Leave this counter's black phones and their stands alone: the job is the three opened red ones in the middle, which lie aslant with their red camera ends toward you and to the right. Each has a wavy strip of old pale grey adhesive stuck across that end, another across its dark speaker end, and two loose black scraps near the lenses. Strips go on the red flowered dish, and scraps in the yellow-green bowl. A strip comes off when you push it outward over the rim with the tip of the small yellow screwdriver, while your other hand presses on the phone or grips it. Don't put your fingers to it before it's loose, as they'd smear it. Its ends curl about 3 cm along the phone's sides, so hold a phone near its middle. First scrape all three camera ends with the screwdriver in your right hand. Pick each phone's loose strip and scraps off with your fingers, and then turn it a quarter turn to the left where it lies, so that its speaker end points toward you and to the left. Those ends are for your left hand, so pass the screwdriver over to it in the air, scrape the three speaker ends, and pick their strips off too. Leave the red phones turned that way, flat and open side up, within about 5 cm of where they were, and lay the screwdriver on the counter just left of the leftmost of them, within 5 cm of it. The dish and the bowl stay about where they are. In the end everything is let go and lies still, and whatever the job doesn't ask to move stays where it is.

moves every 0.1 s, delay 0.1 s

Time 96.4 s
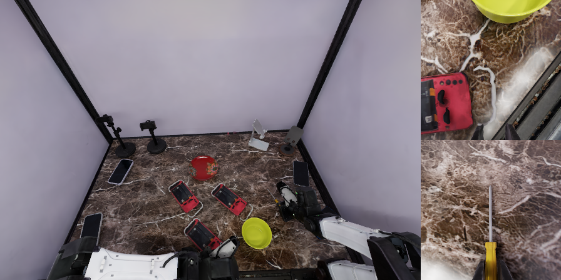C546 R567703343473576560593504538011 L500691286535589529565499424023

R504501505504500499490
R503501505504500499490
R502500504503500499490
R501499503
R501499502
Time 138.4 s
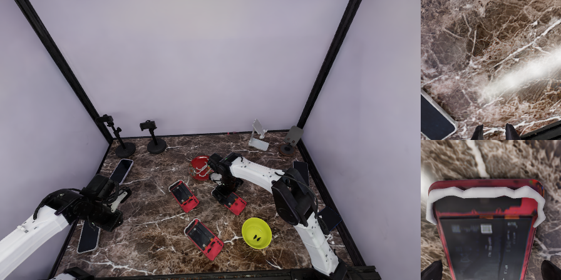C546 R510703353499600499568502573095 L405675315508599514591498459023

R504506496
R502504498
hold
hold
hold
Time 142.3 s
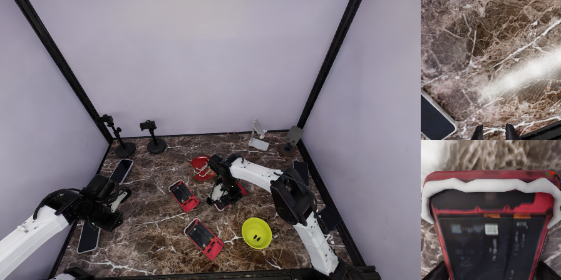C546 R510705353501600498442502581081 L405675315508599514591498459023

R506499500498482500500
R505499500498490500500
R504499499498495500500
R504499499498497500500
R504499498
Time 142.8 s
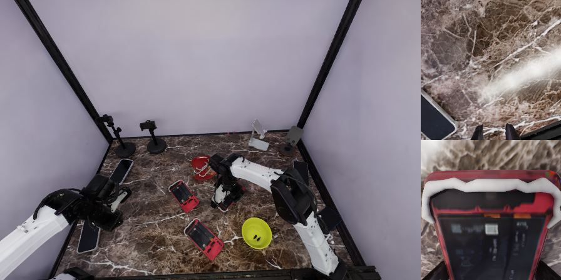C546 R510705353502600498427502569081 L405675315508599514591498459023

R504499498
R503499498
R502499498
R500499498
R500499498
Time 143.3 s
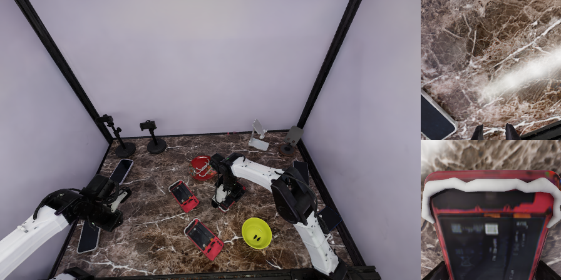C546 R511705353501600498426502567081 L405675315508599514591498459023

R500499498
R500499498
R500499498
R500499498
R500499498
R500499498
R500499498
R500499498
R500499498
R500499498
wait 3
R500499499500500500515
R500499499500500500515
R500499501501500499512
R499500504
R499500504
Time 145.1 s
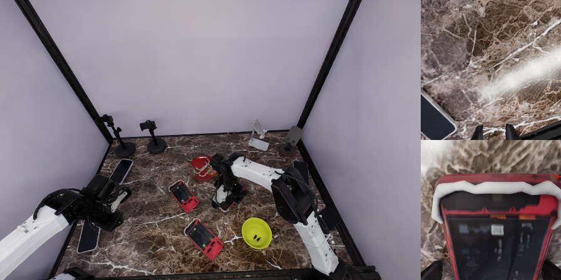C546 R511705352501600495426504567095 L405675315508599514591498459023

R499500504
R499500504
R500500505
R495478505501502502500
R489456504499503504500
R462456501493511513500
R440469493485517521500
R425494483476522526500
R417516474469523528500
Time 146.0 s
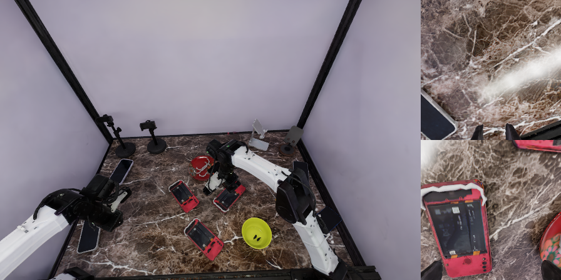C546 R499687358484599499434490575095 L405675315508599514591498459023

R419521471469522527500
R422512475472521527500
R434502484479518524500
R444498493485514521500
R461501496490508515500
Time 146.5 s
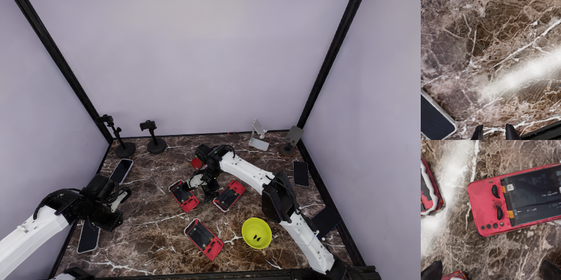C546 R477691351457588479457500590095 L405675315508599514591498459023

R474505497493504510500
R482507497495501507500
R485508496496500505500
R487509495497499504500
R488510495497498504500
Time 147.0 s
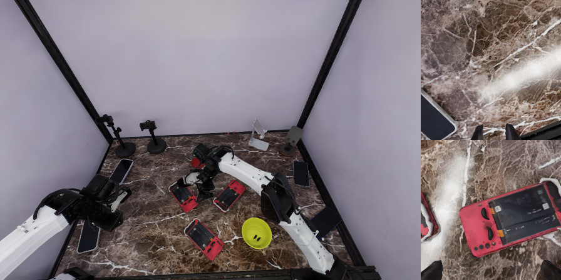C546 R471689351449583479464502593095 L405675315508599514591498459023

R490510495498498503500
R494508496498498502500
R497504498
hold
hold
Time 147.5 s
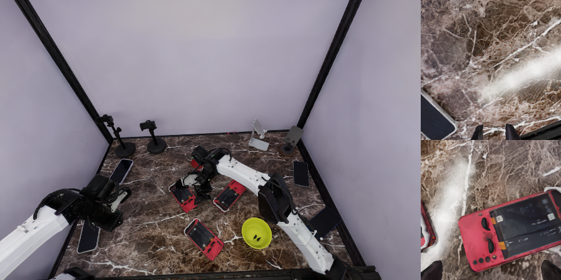C546 R468692350446581476462503593095 L405675315508599514591498459023

hold
hold
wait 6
R495504502501503500460
R489509503501506500460
R488513502501507500460
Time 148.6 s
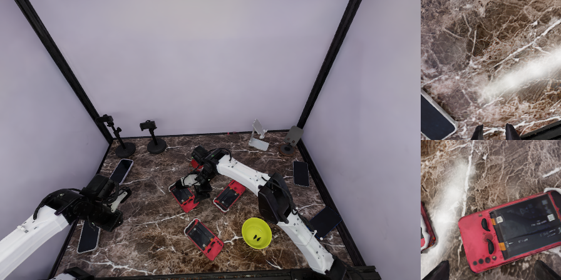C546 R468692350446581476463503593069 L405675315508599514591498459023

R488515499501506500469
R491516499501505499474
R494513502502504499489
R495509505503503500500
R498511505503502499500
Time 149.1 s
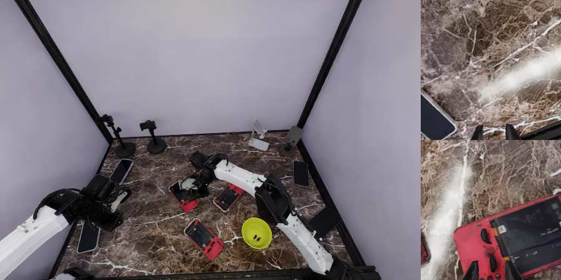C546 R465697348445580477467504594025 L405675315508599514591498459023

R500512503502502498500
R501512502502502498500
R501512502502502498500
R501511502502502498500
R499505503502502499500
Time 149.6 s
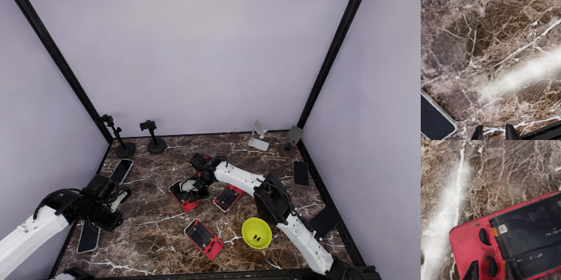C546 R465701348445580477467505594025 L405675315508599514591498459023

R498503504
R499502503
R499503503
R499503503
R500503502
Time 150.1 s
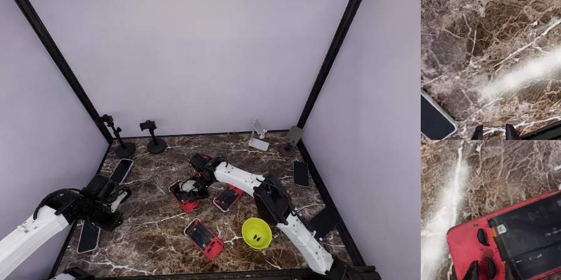C546 R465701348445580478467504594025 L405675315508599514591498459023

R500502501
R501502500
hold
hold
hold
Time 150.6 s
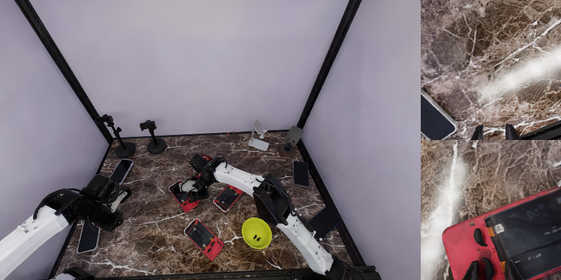C546 R465702349445581479468503595025 L405675315508599514591498459023

hold
R500499500500499500476
R500499500500500500476
R500499500500500500488
R500499500500499500494
R500499500500499500494
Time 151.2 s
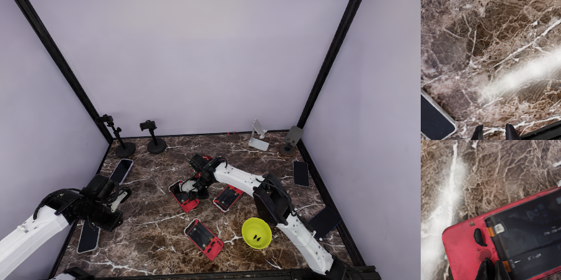C546 R465702349445581479468503595007 L405675315508599514591498459023

R500499500500500500494
R501476499
R502452498
R515435491501500498494
R527426484502500497494
R548442470502500493494
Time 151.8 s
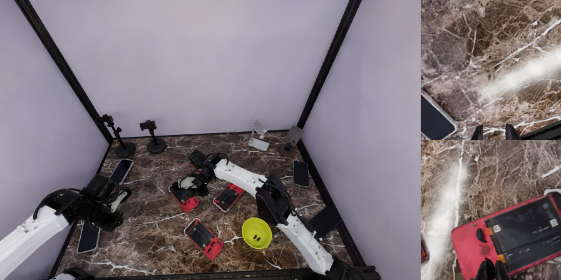C546 R466693348446582479469504595007 L405675315508599514591498459023

R559453464503499492494
R569469460504499491494
R571480463506499492494
R573488464507499492494
R571489468509499493494
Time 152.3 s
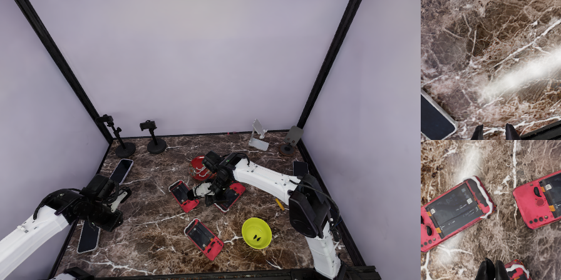C546 R492682329460589477468510594007 L405675315508599514591498459023

R571488471510499493494
R571489472510499493494
R572492469509499492494
R574495467508499491494
R566506470506499491494
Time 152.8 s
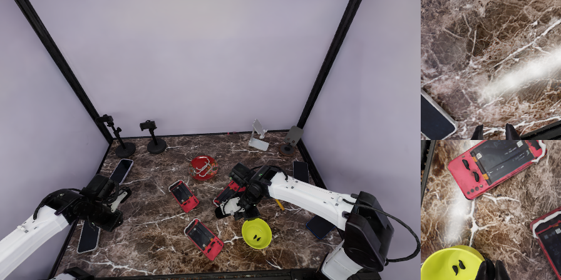C546 R517679317467593484468505595007 L405675315508599514591498459023

R557517474504499491494
R537530485502499494494
R521538494501499496494
R507540503503499499494
R501540508504500501494
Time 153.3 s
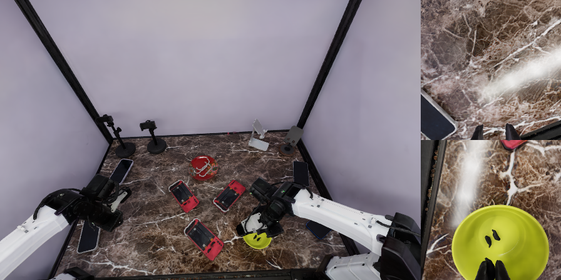C546 R534687307476596485468507595007 L405675315508599514591498459023

R499532509504500501494
R498523509504500502494
R497510510504500502494
R499505508504500502494
R501503505
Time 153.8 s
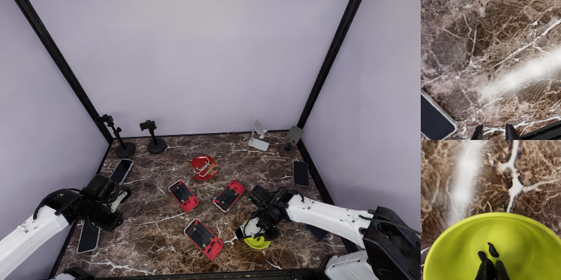C546 R533697308475596487468504595007 L405675315508599514591498459023

R503503503
R504503502
R504502502
R504502501
R502501502
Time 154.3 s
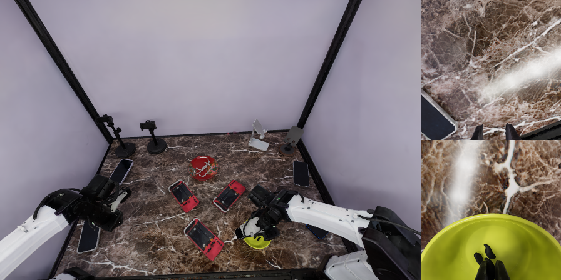C546 R534698309475596488468503595007 L405675315508599514591498459023

hold
hold
hold
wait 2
R500499500499500500519
R500500500499500500519
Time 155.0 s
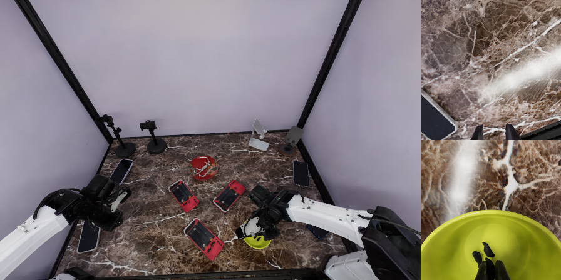C546 R534698309475596489468503595008 L405675315508599514591498459023

R500499500500500500516
hold
hold
hold
hold
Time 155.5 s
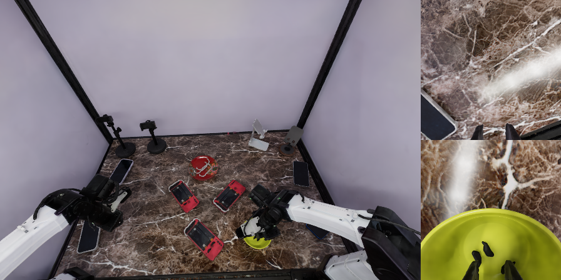C546 R534698310475596489468503595025 L405675315508599514591498459023

hold
R500475499
R500450499
R483437509499499503500
R468437517498498507500
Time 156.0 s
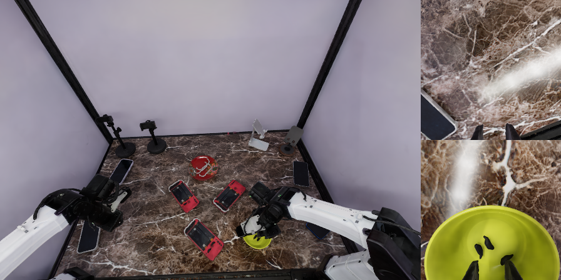C546 R532688312473596491468500595025 L405675315508599514591498459023

R451463522493497509500
R438488522489495510500
R427501525487494512500
R420501528489494515500
R415494533491494519500
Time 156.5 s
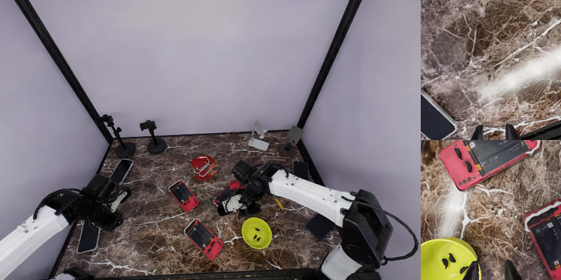C546 R513681324466593484465503593025 L405675315508599514591498459023

R413491534492495521500
R414490533492494521500
R416491530492494520500
R424494524491494518500
R433497518490495515500
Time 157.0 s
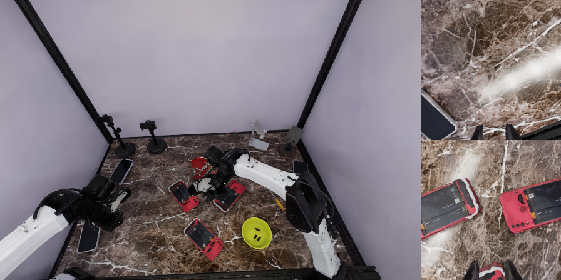C546 R481681341449583477459500591025 L405675315508599514591498459023

R450514508490496511500
R464528501490497508500
R478531494490497505500
R480524496493498506500
R481507498496498507500
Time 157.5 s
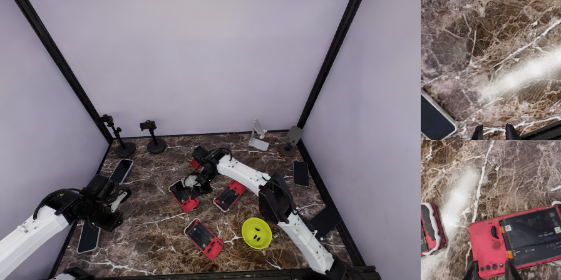C546 R467691346444577469456504589025 L405675315508599514591498459023

R483495497498499507500
R485489497499499507500
R488490495498499506500
R489491494498499505500
R489492494498499505500
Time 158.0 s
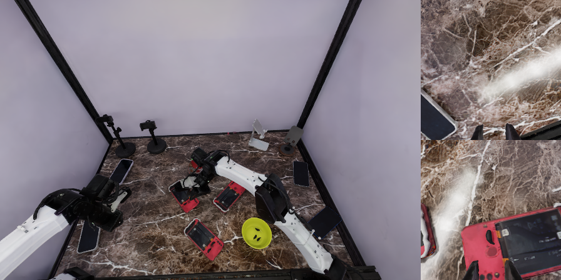C546 R465693347442575468455503589025 L405675315508599514591498459023

R490493495498499504500
R493494497499500503500
R496496499
hold
R502502500
